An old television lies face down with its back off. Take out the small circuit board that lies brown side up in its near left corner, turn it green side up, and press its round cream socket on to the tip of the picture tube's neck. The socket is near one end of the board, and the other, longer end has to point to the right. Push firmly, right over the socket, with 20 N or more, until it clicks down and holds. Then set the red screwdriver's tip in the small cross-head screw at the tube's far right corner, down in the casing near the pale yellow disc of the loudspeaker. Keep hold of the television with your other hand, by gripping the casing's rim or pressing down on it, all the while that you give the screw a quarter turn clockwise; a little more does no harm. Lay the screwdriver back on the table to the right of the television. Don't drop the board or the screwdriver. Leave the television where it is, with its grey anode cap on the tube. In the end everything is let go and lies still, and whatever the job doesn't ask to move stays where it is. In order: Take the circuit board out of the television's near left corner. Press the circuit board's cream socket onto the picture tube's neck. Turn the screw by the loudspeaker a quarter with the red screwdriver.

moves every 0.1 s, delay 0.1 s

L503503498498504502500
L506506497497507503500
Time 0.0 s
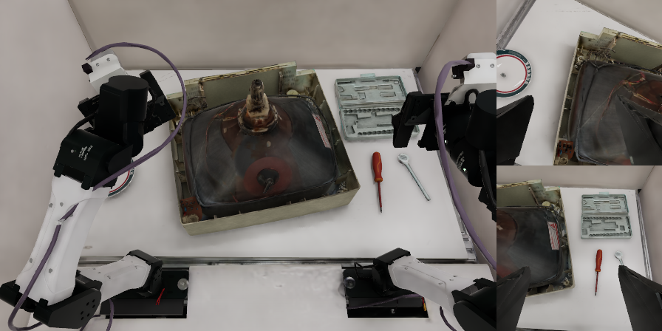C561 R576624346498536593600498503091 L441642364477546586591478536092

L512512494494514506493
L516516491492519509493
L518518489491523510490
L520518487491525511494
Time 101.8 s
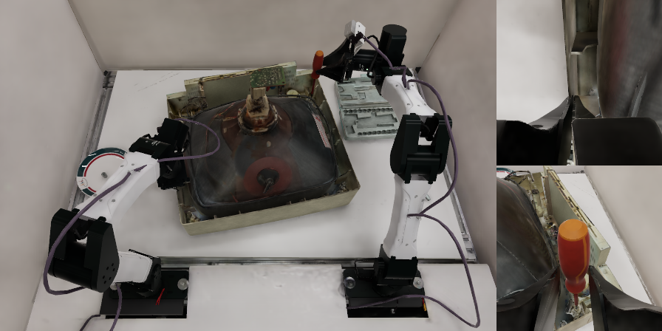C561 R545680432404509525524491597030 L448714355492594532598501520004

R499498499 L501503500
R500498499 L501503500
R499498498 L501503500
R499498498 L501503500
R500499498 L501503500
L501503500
R499499498 L501503500
R499499499 L501503500
L501503500
L501503500
L501503500
R500500499 L501503500
R501502499499500500490 L501503500
R501503499 L501503500
R500504500 L501503500
R500505500498500500490 L501503500
R500506500 L501503500
R501508501 L501503500
R501509501 L501503500
R500510501497500500490 L501503500
R500511502497500500490 L501503500
R500511502497500500490 L501503500
R501511502497500500490 L501503500
R501511502497500500490 L501503500
R501511502497500500490 L501503500
R500511502497500500490 L501503500
R500511502 L501503500
R500510502 L501503500
R500510502 L501503500
R500509502 L501503500
R500506502 L501503500
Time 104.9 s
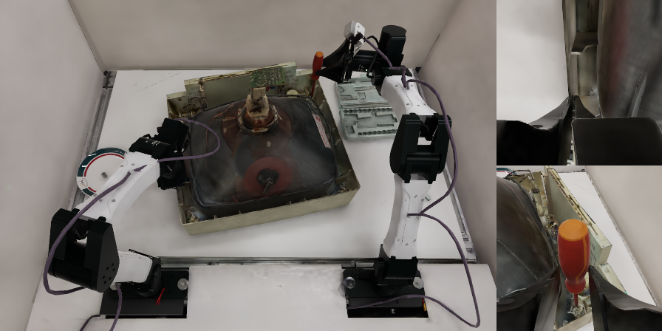C561 R545681432404510525524492597030 L448714355492594532598501520004

R500505501 L501503500
R501505501 L501503500
R500505501 L501503500
R500505501 L501503500
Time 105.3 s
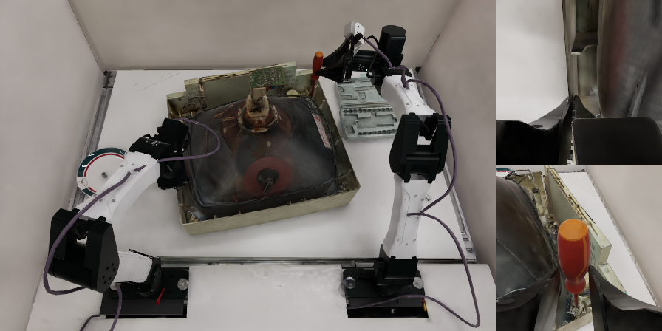C561 R545681432403509524524492597030 L448714355492594532598501520004

R500505501 L501503500
R500504500 L501503500
R501505501 L501503500
R501505501 L501503500
R500504500 L501503500
R500504500 L501503500
R500504501 L501503500
R501504501 L501503500
R500504500 L501503500
R501504500 L501503500
R500504500 L501503500
R500490497502500500490 L501503500
R500477493505500500490 L501503500
R500477493505500500490 L501503500
R500478493504500500490 L501503500
R500478493504500500490 L501503500
R500478493504500500490 L501503500
R498479491504500500490 L501503500
R497480488503500500490 L501503500
R496481488 L501503500
R497481490 L501503500
R498481493503499500490 L501503500
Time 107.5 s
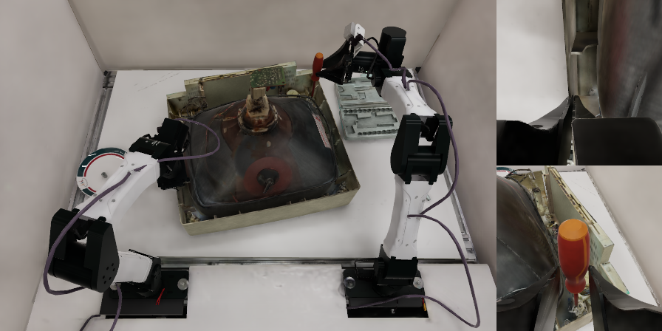C561 R545682431404510525524492597030 L448714355492594532598501520004

R498481494503499501490 L501503500
R498480494503499501490 L501503500
R498481494503499501490 L501503500
R498481495503499500490 L501503500
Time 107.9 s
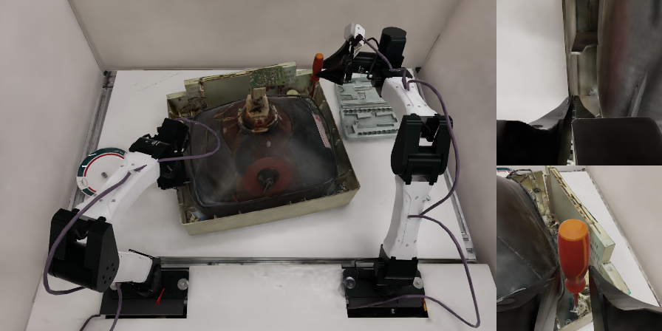C561 R545681430404510525525494597030 L448714355492594532598501520004

R499482496504499500490 L501503500
R499486498504499500490 L501503500
R499490499504499500490 L501503500
R499496501 L501503500
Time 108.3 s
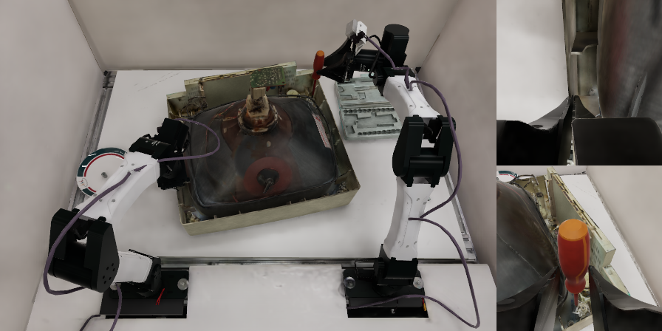C561 R545677429404509525525492597030 L448714355492594532598501520004

R499498501 L501503500
R499498501 L501503500
R499498501 L501503500
R499498501 L501503500
L501503500
L501503500
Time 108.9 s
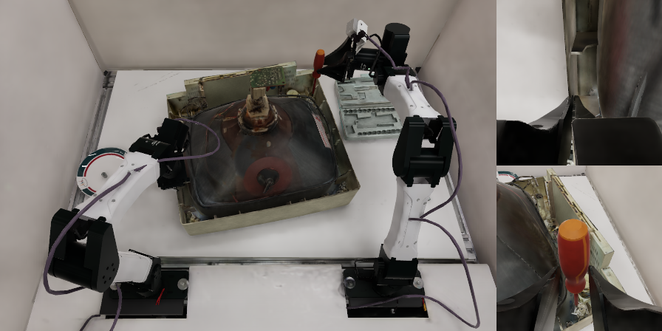C561 R545676429404509525525490596030 L448714355492594532598501520004

L501503500
R499502500 L501503500
R499503500 L501503500
R500503500 L501503500
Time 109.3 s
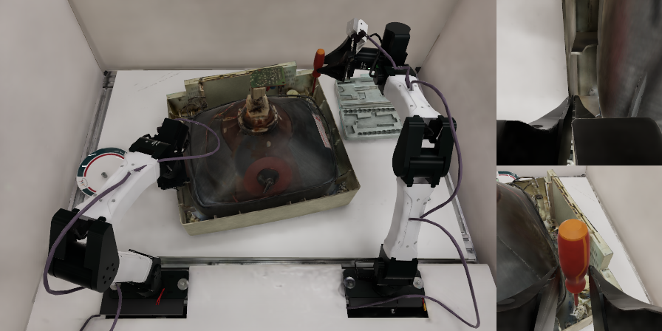C561 R545676429404509525524489596030 L448714355492594532598501520004

R500503501 L501503500
R500503501 L501503500
R500503501 L501503500
R500503501 L501503500
R500503501 L501503500
R501506503 L501503500
R501508504 L501503500
R501509505 L501503500
R502513506497501500490 L501503500
R503516508496501500490 L501503500
R503516507496501500490 L501503500
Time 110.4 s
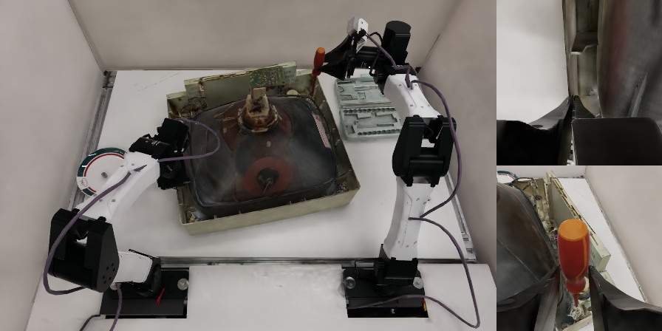C561 R545676430403508525524488596030 L448714355492594532598501520004

R503515507496501500490 L501503500
R503514505496501500490 L501503500
R503512504497501500490 L501503500
R503511503497501500490 L501503500
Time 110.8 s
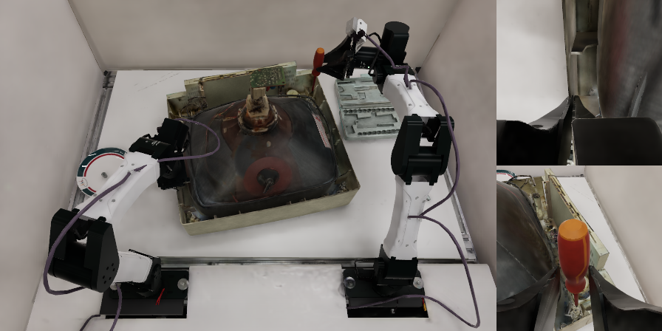C561 R545677431403508525524488596030 L448714355492594532598501520004

R503511503496501500490 L501503500
R503511503496501500490 L501503500
R503511503497501500490 L501503500
R503511502496501500490 L501503500
R503508501497501500490 L501503500
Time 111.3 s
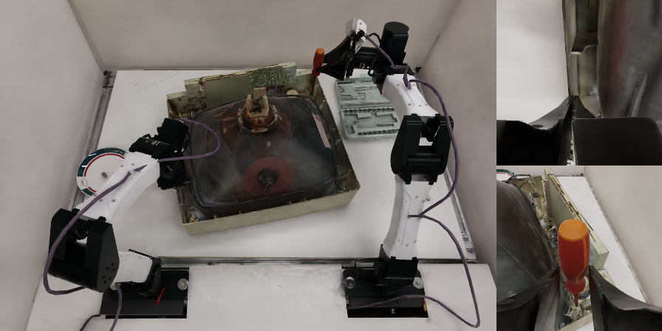C561 R545678431403509525524489597030 L448714355492594532598501520004

R502505501 L501503500
R502502500 L501503500
R501502500 L501503500
L501503500
L501503500
R501503500 L501503500
R501504501 L501503500
R501505501 L501503500
R501506501498501500490 L501503500
R501507502 L501503500
R501508502 L501503500
R501509502 L501503500
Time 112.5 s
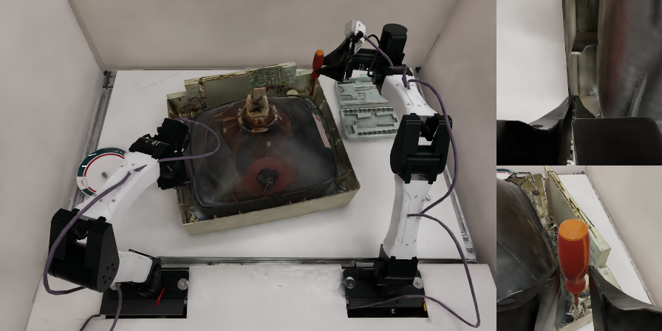C561 R545680432403509525524491597030 L448714355492594532598501520004

R501509502 L501503500
R501508502498501500490 L501503500
R501508502 L501503500
R501507502 L501503500
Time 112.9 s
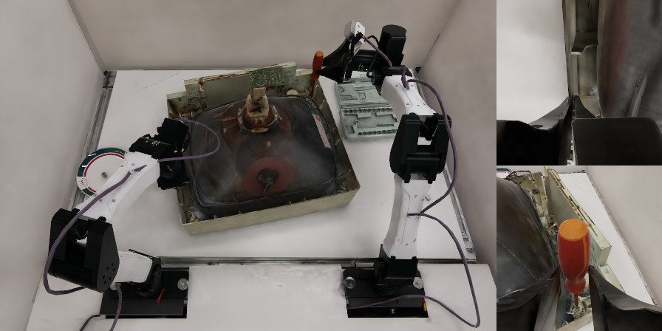C561 R545681432403509524524492597030 L448714355492594532598501520004

R501506502 L501503500
R501505502 L501503500
R501505502 L501503500
R501505502 L501503500
R501505502 L501503500
R501505502 L501503500
R501505502 L501503500
R501505502 L501503500
R501505502 L501503500
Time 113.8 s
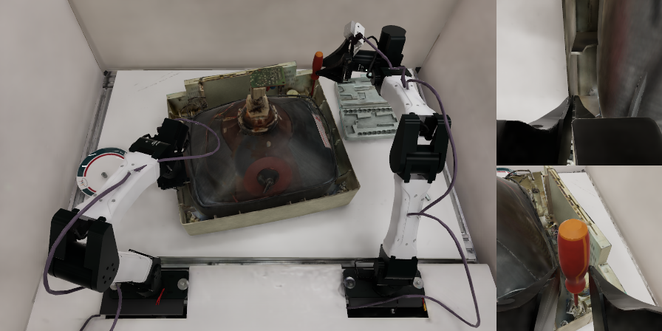C561 R545681432403509524524492597030 L448714355492594532598501520004

R501504501 L501503500
R501504501 L501503500
R501504501 L501503500
R501504501 L501503500
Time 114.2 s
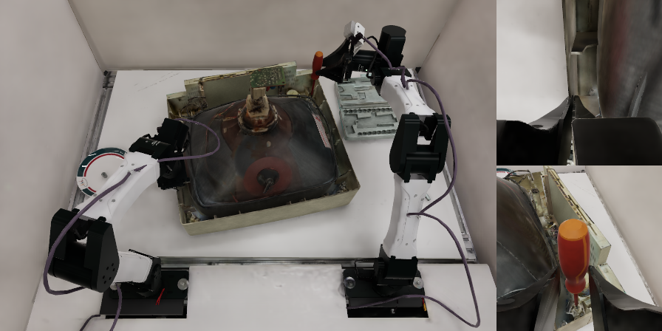C561 R545681432403509525524492597030 L448714355492594532598501520004

R501504501 L501503500
R501504500 L501503500
R501504500 L501503500
R501504500 L501503500
R500490497501500500490 L501503500
R499477493504500500490 L501503500
R499477494504500500490 L501503500
R499477494504500500490 L501503500
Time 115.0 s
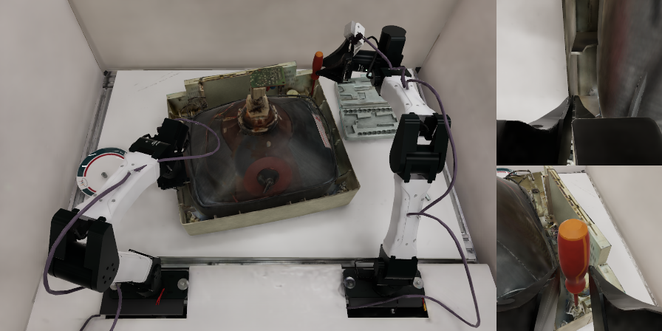C561 R545681432403509524524492597030 L448714355492594532598501520004

R499478494504500500490 L501503500
R499478494504500500490 L501503500
R498479492503500500490 L501503500
R497480489 L501503500
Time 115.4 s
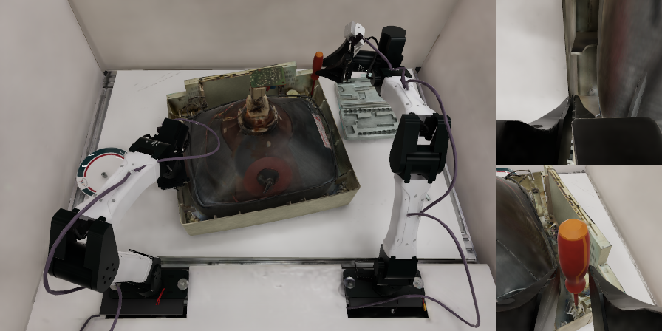C561 R546682432404509526525491596030 L448714355492594532598501520004

R496481488502499500490 L501503500
R495479488502497500490 L501503500
R495478489502496501490 L501503500
R495478489502496501490 L501503500
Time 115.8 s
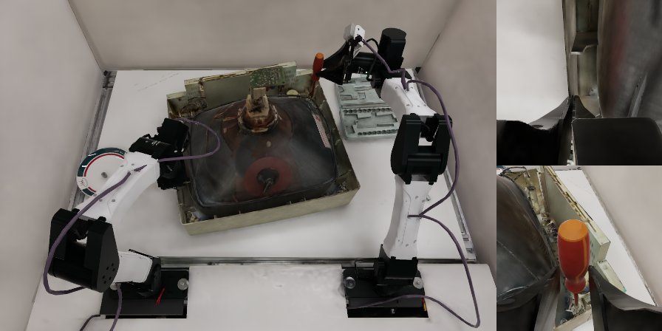C561 R546683432404510527526491596030 L448714355492594532598501520004

R495477490501496501490 L501503500
R495477490501496501490 L501503500
R495477490501496501490 L501503500
R496477490501497501490 L501503500
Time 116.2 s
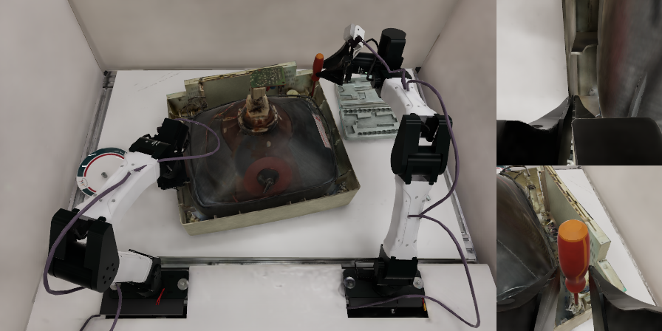C561 R546682431404511527526490596030 L448714355492594532598501520004

R497478491501497502490 L501503500
R497481492501497502490 L501503500
R498489498503498501490 L501503500
R499497502504499500490 L501503500
